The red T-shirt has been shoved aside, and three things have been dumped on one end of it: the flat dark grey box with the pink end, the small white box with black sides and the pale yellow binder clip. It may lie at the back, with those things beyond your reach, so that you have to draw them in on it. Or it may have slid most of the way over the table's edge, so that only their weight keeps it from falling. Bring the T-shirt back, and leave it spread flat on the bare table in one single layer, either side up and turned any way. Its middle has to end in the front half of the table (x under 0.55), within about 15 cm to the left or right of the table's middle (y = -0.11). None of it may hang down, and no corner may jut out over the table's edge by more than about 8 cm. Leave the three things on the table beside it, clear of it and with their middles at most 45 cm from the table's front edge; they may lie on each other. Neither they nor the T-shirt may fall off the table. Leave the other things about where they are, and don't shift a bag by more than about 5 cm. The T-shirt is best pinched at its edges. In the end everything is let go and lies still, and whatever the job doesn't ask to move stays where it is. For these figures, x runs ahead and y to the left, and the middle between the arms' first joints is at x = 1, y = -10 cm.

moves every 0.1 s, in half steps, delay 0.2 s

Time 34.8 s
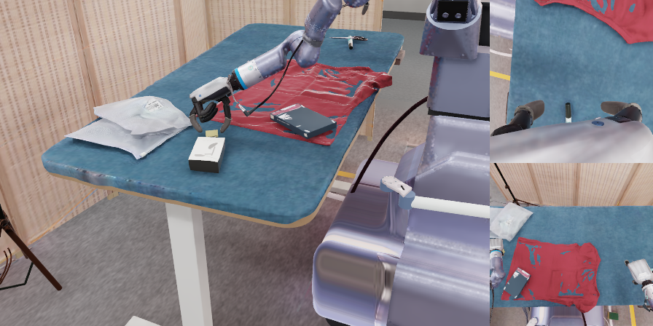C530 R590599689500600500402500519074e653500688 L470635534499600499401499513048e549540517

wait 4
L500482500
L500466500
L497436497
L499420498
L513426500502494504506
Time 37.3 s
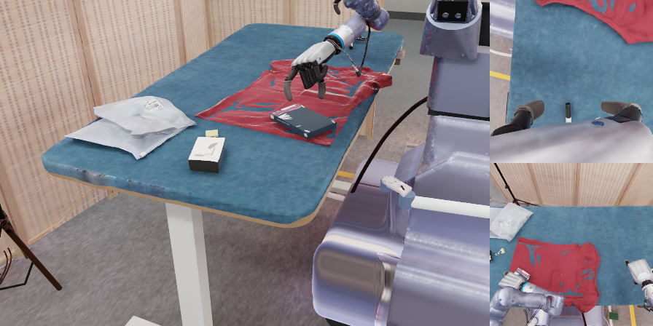C530 R590599689500600500402500519074e653500688 L535619545483598488420480443098e561549555

Le502488514
hold
hold
hold
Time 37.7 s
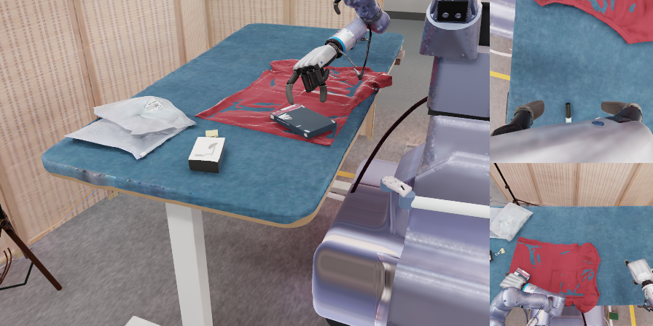C530 R590599689500600500402500519074e653500688 L535621545483598488420480443098e562549557

L498516501
L498534501497500499500
L498544501
L496544502e525512521
L485528491e509498514
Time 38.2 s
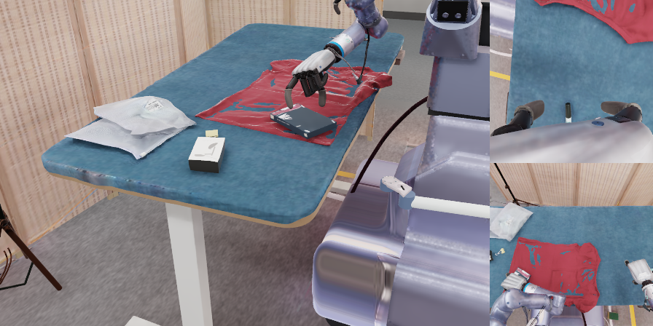C530 R590599689500600500402500519074e653500688 L534626545484598487420479443098e564551558

L475510483
L477504484503500497500
L487506491507500490500
L491510495512500483500
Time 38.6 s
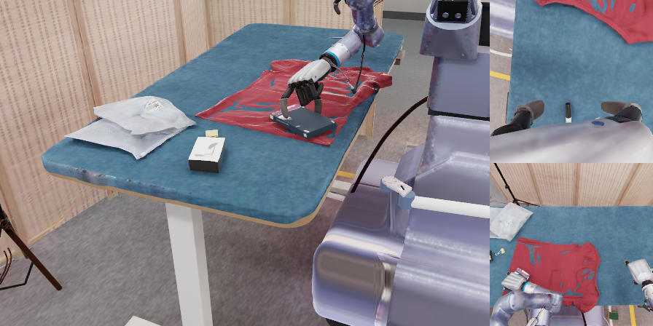C530 R590599689500600500402500519074e653500688 L531630542485598488420481443098e563550558

L493512494516500477500
L493508494515500480500e460458470
L492506497513498485500e471464476
L496502500506498493460
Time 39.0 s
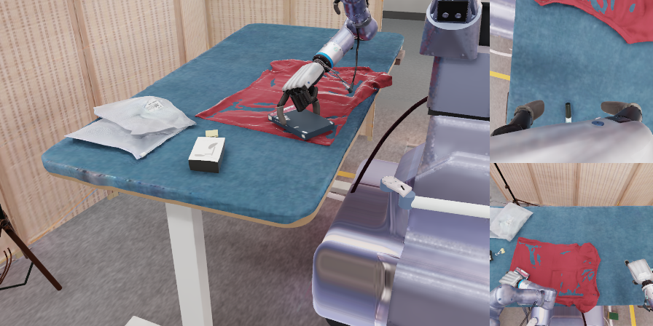C530 R590599689500600500402500519074e653500688 L530633542499600497418497443098e557545553

L497500499502498499460
L502500499502500499462
L502500499500500500462
L500500500500500500462
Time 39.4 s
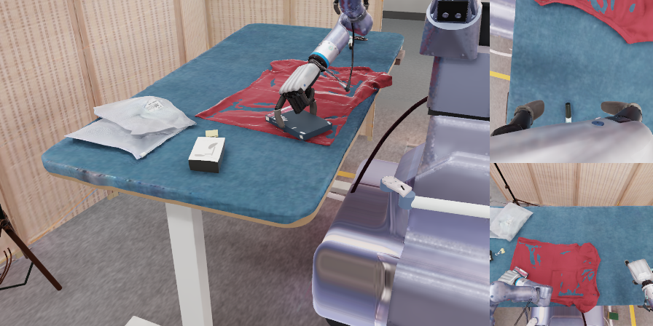C530 R590599689500600500402500519074e653500688 L529633541502600500418502443094e554542551

hold
hold
hold
hold
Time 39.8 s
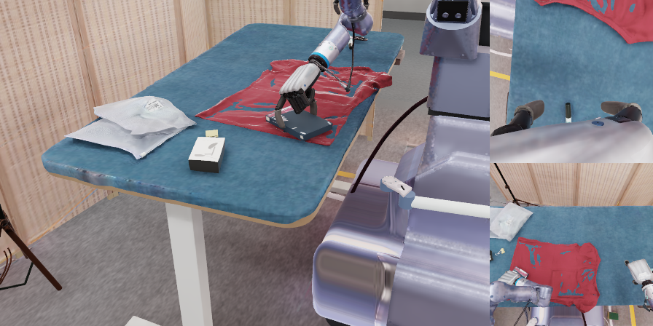C530 R590599689500600500402500519074e653500688 L529633541502600500418502443094e554541551

hold
L500482500
L500466500499500503490
L492462488
L490466478499502503490
L481480449499504503490
L472492425498508501490
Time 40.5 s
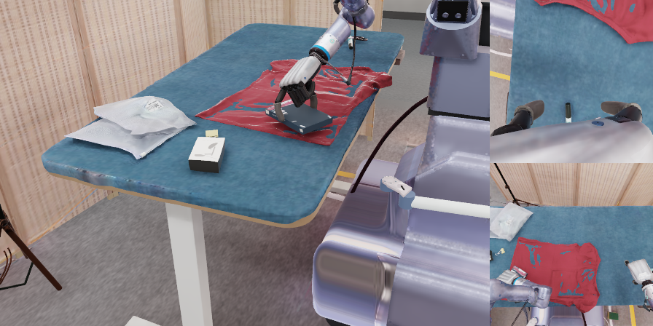C530 R590599689500600500402500519074e653500688 L529626540501600500418501443094e551537547

L465498400497510499490
L458498385500510500490
L457498377500510500490
L457498377498510501490
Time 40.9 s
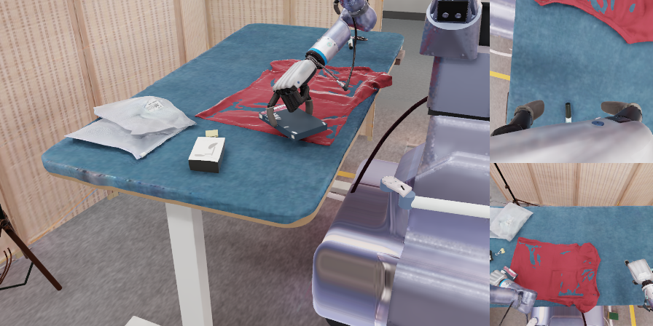C530 R590599689500600500402500519074e653500688 L521626522500600500414500450094e547532534

L460498384498510501490e500476403
L462498390499510498490e506476407
L472504410499506498490
L479510430498504501490
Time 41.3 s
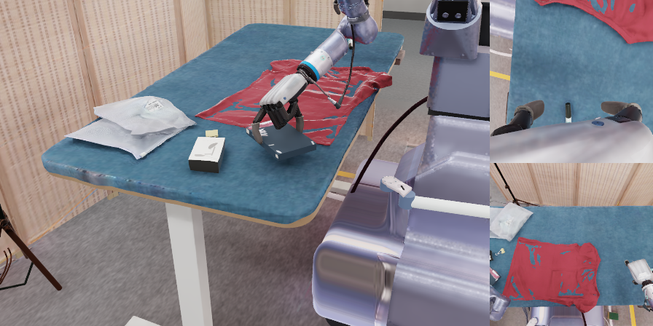C530 R590599689500600500402500519074e653500688 L513626499500600500410500457094e546528518

L489524467
L498534486
L502536499
L504532498
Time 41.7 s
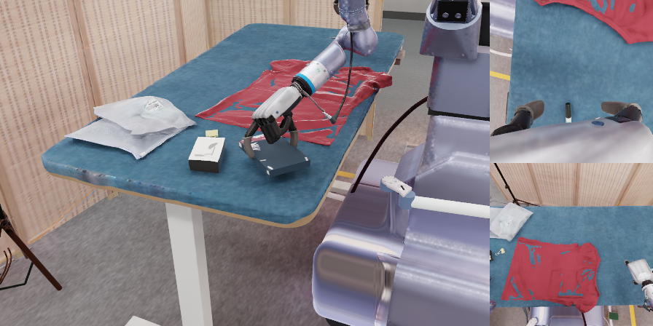C530 R590599689500600500402500519074e653500688 L510629490500600499409499459094e547528510

L502518499
L502508499
hold
hold
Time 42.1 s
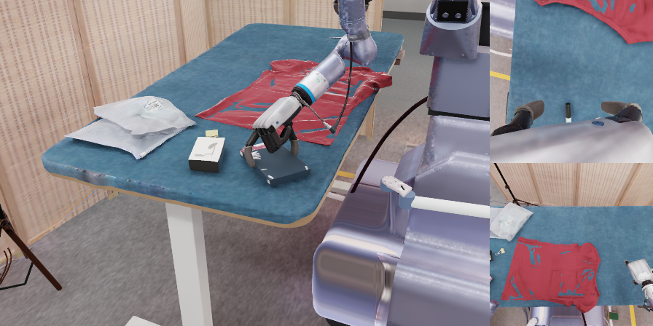C530 R590599689500600500402500519074e653500688 L510633490500600499409500459094e548532511

hold
L502500499499500503516
L502502499498500505516
L502504499496502506512
L500502500496500506500
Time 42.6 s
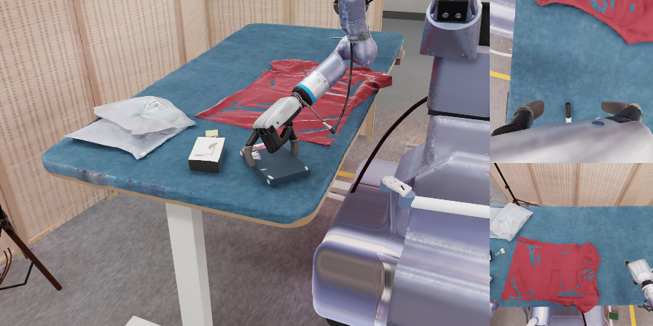C530 R590599689500600500402500519075e653500688 L510633490498600499409498459098e548533511

L500500500496500506500
L499498498498500505500
L497500499498500505500
L497502499497500508500
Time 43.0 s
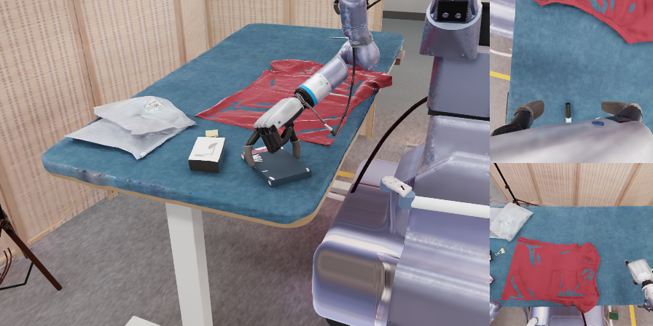C530 R590599689500600500402500519075e653500688 L510634490495600497409494459099e549537512

L497504499496500511500
L499504498495500509500
L500500500496500511500
L501500502495500513500
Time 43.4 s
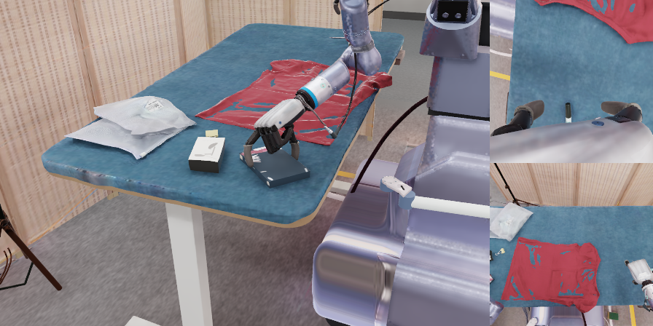C530 R590599689500600500402500519075e653500688 L509634489490599494409488459099e550540513

L503500501495500509500
L503504501
L500506500
L500508500
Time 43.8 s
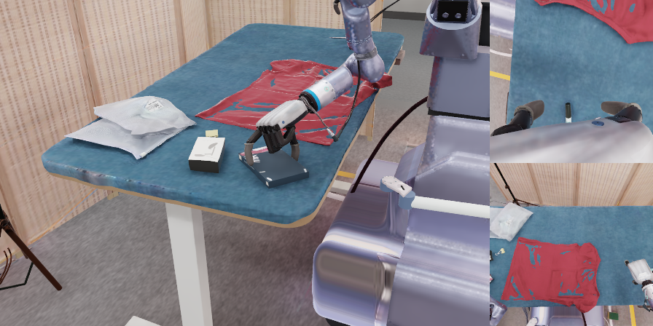C530 R590599689500600500402500519075e653500688 L509634489484598492410482460099e551544514

L500500500
L500500500
hold
hold
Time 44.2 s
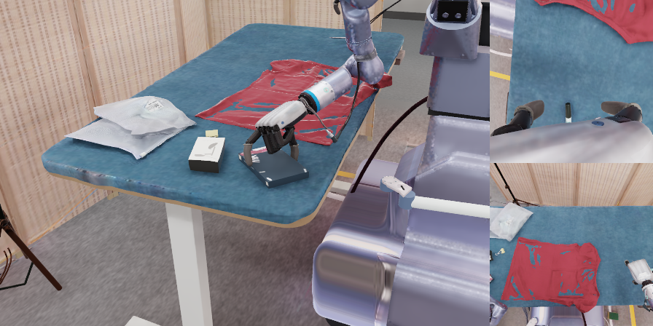C530 R590599689500600500402500519075e653500688 L509634489484598491410482460099e551545514

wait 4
L501482502
L501466502
L496434500
L498416501
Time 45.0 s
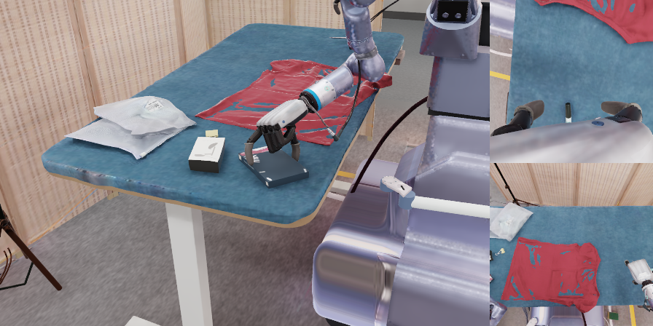C530 R590599689500600500402500519075e653500688 L509632489484598492410482460099e550541514

L497420503
L502436508
L505454511499508498500
L507464510500516496500
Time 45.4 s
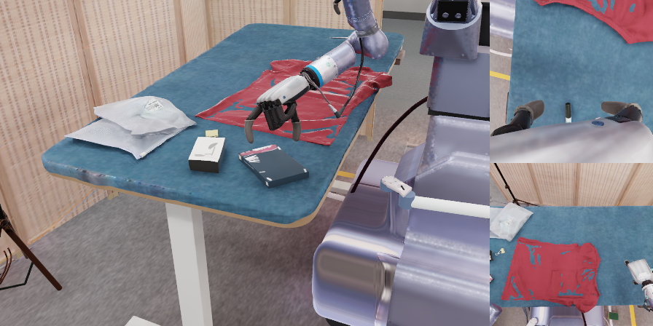C530 R590599689500600500402500519075e653500688 L510617490484598491410482460099e547530512

L515460519504530489500
L523450527504540485500
L527450530503542483500
L528454531504540485500
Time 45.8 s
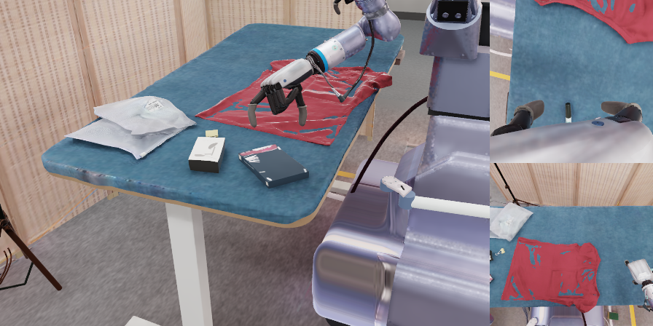C530 R590599689500600500402500519075e653500688 L514609494491600496403490479099e547519510

L520466524502528490500
L511476515501518493500
L503488507501508497500e509478485
L498494501e506492489
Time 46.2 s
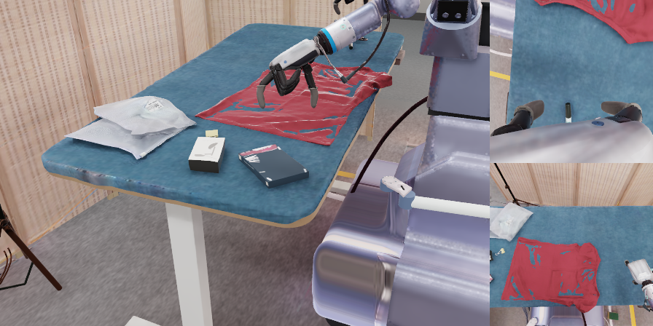C530 R590599689500600500402500519075e653500688 L519603499500600499400500500100e548508506

hold
hold
hold
hold
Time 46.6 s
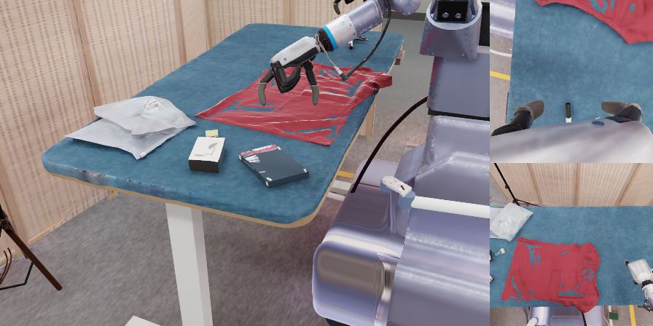C530 R590599689500600500402500519075e653500688 L519602499500600499400500501100e549506505

hold
hold
hold
hold
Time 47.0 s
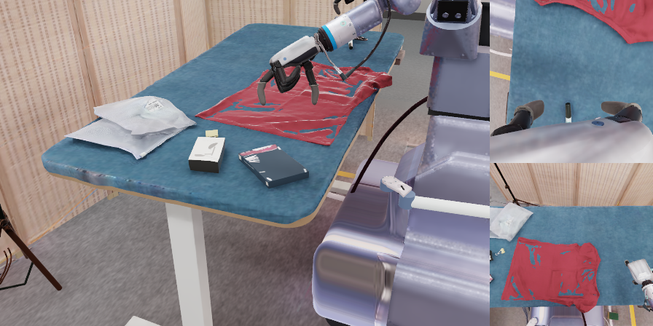C530 R590599689500600500402500519075e653500688 L518602499499600499400499501100e549506505

hold
hold
hold
hold
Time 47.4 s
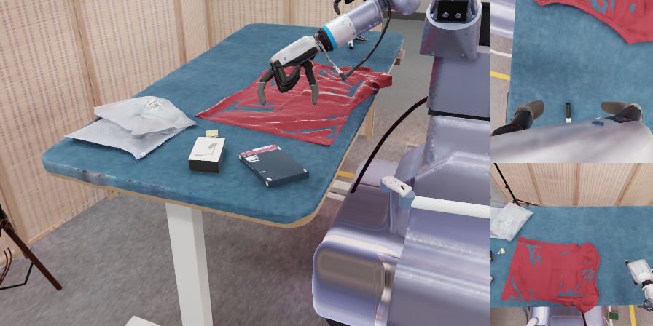C530 R590599689500600500402500519075e653500688 L518602499499600499400499501100e549506505

hold
hold
hold
hold
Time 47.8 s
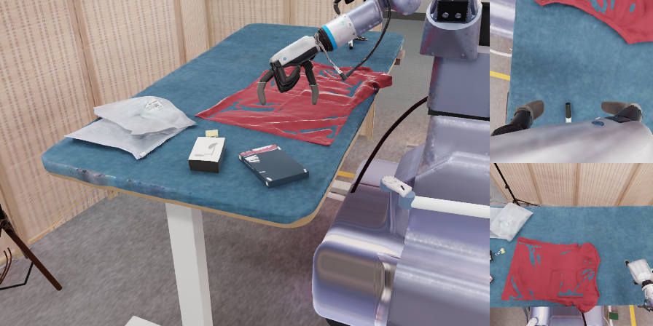C530 R590599689500600500402500519075e653500688 L518602499499600499400499501100e549506505

done
